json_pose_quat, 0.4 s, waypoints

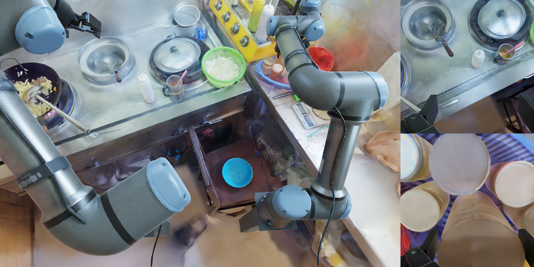R 750 -471 114, 0 0 -100, 5 100 0, 87. L 439 341 546, 46 -5 -89, -9 -100 1, 88. Camera -134 25 999, 46 -2 -89, -5 -100 -1
{"right": {"position": [0.750, -0.471, 0.114], "rotation": [0.000, 0.023, 1.000, 0.001], "gripper": 0.087}, "left": {"position": [0.439, 0.341, 0.546], "rotation": [0.014, 0.970, -0.045, 0.237], "gripper": 0.088}}

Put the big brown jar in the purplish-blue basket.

{"right": {"position": [0.750, -0.471, 0.174], "rotation": [0.000, 0.027, 1.000, 0.001], "gripper": 0.088}, "left": {"rotation": [0.013, 0.970, -0.043, 0.238]}}
